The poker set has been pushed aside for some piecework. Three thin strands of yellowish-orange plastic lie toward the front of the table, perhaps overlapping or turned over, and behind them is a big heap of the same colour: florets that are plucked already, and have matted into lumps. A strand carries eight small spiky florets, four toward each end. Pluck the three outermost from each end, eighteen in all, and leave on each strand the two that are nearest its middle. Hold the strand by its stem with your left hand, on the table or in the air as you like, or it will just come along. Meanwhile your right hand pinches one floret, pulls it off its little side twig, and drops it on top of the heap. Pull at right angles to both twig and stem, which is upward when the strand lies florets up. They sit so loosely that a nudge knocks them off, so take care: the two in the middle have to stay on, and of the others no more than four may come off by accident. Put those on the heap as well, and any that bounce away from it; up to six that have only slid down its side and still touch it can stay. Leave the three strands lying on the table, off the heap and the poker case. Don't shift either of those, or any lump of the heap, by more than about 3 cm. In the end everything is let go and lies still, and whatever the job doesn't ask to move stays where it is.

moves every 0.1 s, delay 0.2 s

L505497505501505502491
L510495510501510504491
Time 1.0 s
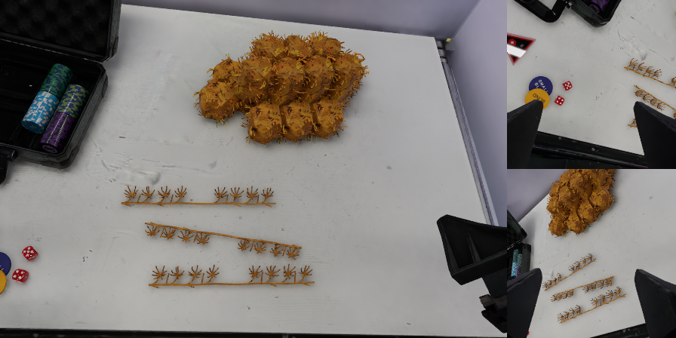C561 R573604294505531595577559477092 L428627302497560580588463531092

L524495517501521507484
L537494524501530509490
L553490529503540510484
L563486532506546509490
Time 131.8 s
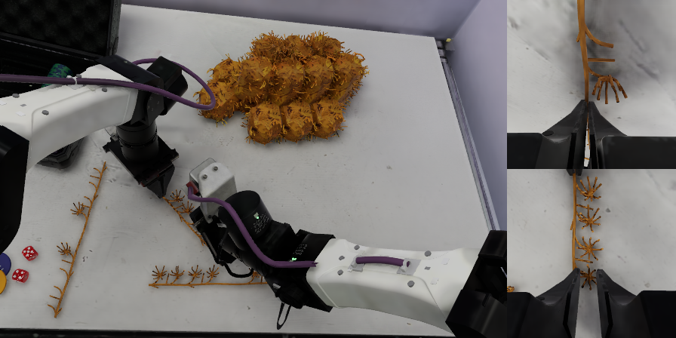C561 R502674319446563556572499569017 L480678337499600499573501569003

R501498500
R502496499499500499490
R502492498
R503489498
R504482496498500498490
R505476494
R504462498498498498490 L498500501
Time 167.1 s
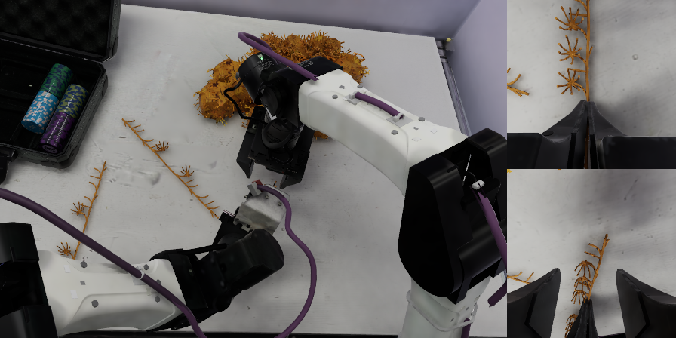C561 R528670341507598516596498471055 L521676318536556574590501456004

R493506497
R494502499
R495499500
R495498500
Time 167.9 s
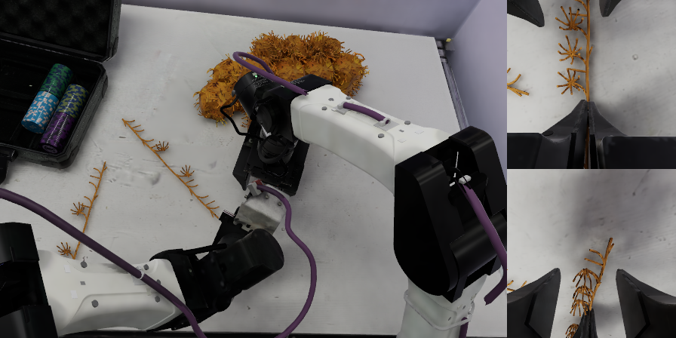C561 R526675339506599516596499470055 L521676318536556574590501456004

R500498500
R501498500
R501498500
R501498500
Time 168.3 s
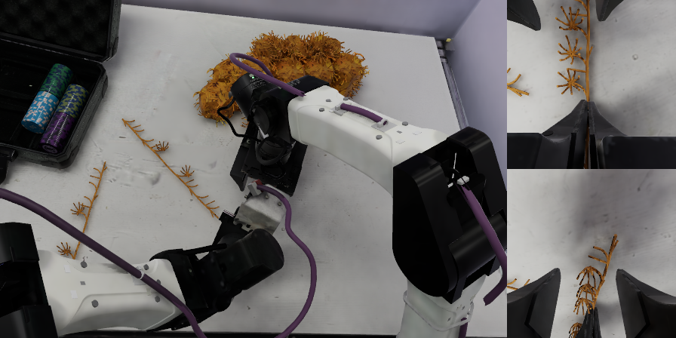C561 R526675338506599516595499470055 L521676318536556574590501456004

R501498500
R501498500
R501498500
R501498500
R501498500
R501498500
R501501499
R500503499
R500503499
R500503499
R500502500501500500485
R500502501501500500485
R500501501501500500489
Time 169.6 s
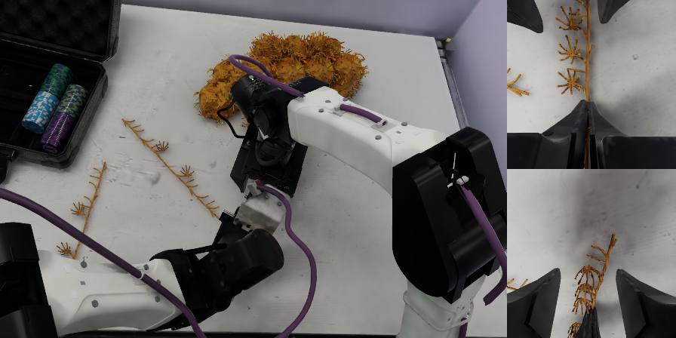C561 R526675338506599515595498470052 L521676318536556574590501456004

hold
hold
hold
hold
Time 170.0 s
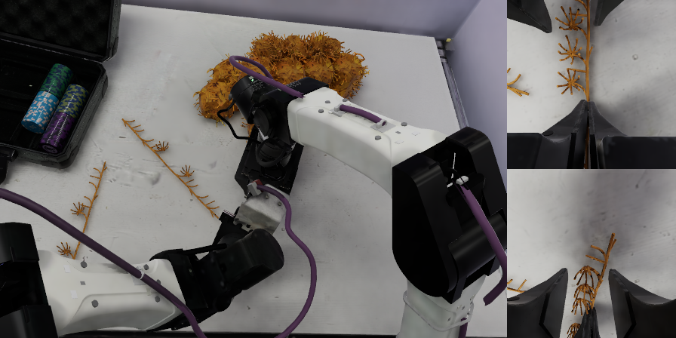C561 R526675338507599515595498470041 L521676318536556574590501456004

R499500501501500500469
R499499501500500500469
R500499500500500500477
R500499500500500500493
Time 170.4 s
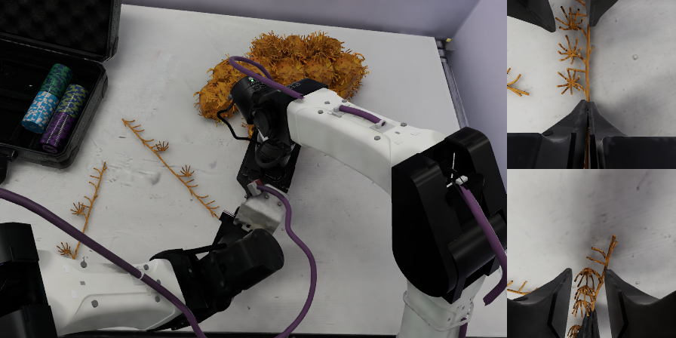C561 R526676338507598516595499470017 L521676318536556574590501456004

R500499500500500500493
R500499500500500500493
R500497500
R501494499
R501491499
R501488499
R501483500
R501479502499500500490
R502472505500499500490
R503467507 L499504500
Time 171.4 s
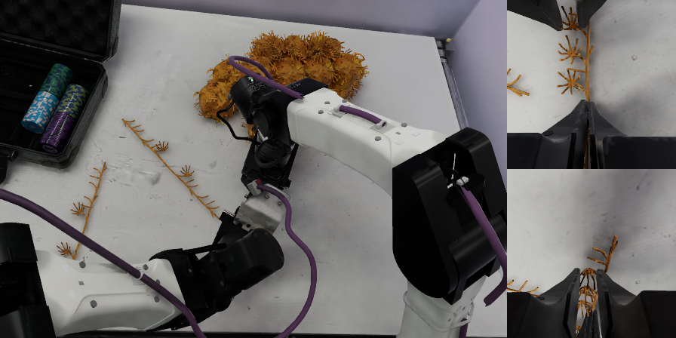C561 R526675338507598516595498470017 L521675318536556575590501456004

R504457516504497499490 L499508498
R503447524507496499490 L499511497498501503497
R501433540514493499490 L499513495497502504497
R499424555519492499490 L496518493496502505497
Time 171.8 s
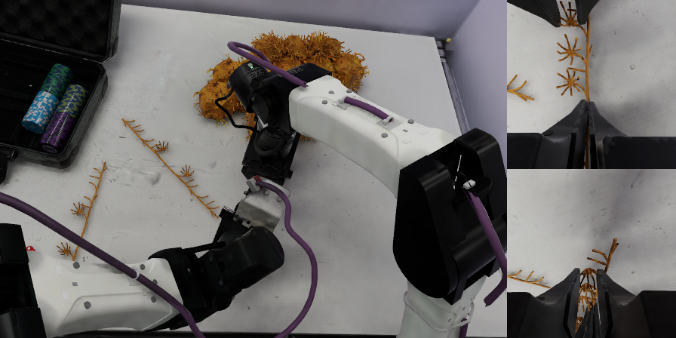C561 R526667340509598517596496471017 L522671320536551578591499458004

R502427564522490497490 L498511496498501503497
R505436567521490494490 L500504499
R506458572521489491490
R506475576521488489490 L502498501
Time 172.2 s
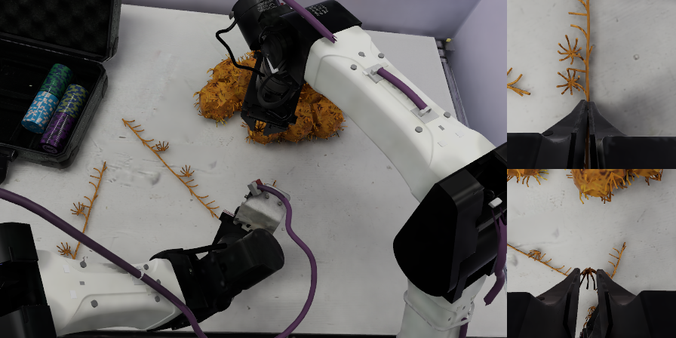C561 R521639359501590544597509479017 L520676318535557574590502456004

R509483577524488489490 L501498501
R510478583529488491490 L501498501
R513484574528490493490 L501498501
R514490566527491494490 L502498501
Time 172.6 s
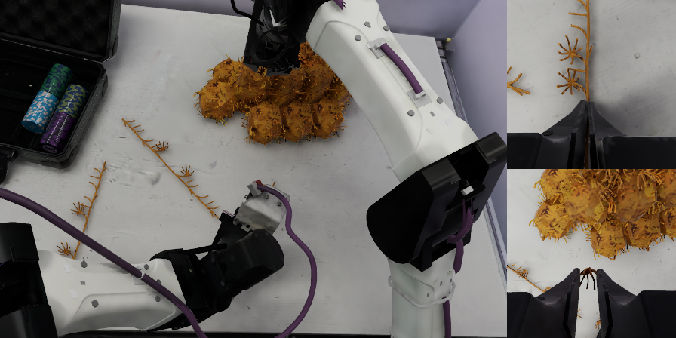C561 R522632378502580561599504491017 L520676318535557574590502456004

R512506547519493495490 L502498501
R510515529512494495490 L501498501
R506496519511496498539 L501498501
R504478515511498500539 L501498501
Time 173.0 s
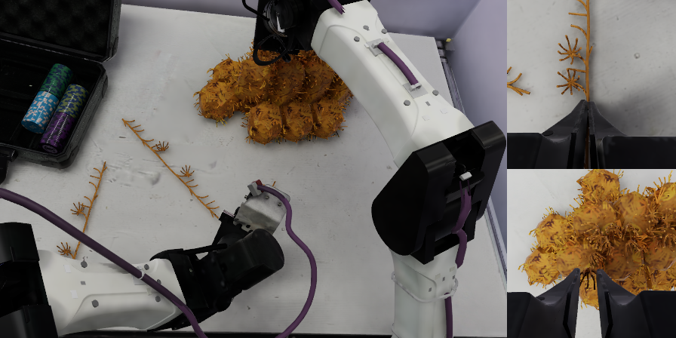C561 R526639390503571570600498498017 L520676318535557574590502456004

R505457510512499502533 L501498501
R507444504513500503500 L501498501
R512449488509501504500 L500498501
R516458473504502504500
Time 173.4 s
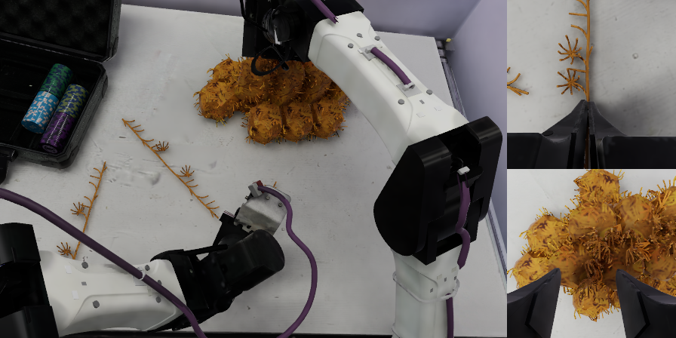C561 R527638391502569572600497500055 L521676317536556574590502456004

R512489457493505504500
R505518449483508504500
R497542444474510505500
R492557437468511506500
